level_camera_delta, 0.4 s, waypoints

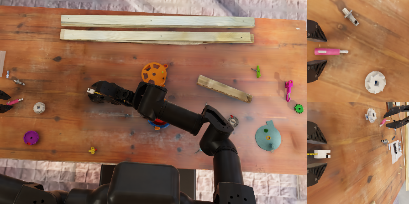R -271 1099 302, -76 60 24, 29 -1 96, 40. L -653 1102 252, 24 97 9, 35 0 -93, 39. Camera 1122, 0 97 23, 100 0 0

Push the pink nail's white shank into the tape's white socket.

R500500500499500500460 L500502500500500500461
